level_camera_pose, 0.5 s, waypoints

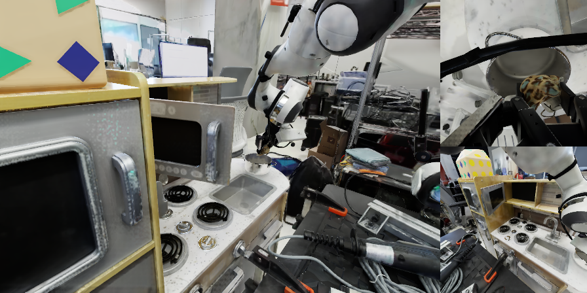R 209 357 900, -21 91 35, -88 -2 -47, 40. Camera 473, 2 36 93, 100 -4 0
R552589475479591535412498453040

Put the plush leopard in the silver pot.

R549603484480591538411500454001
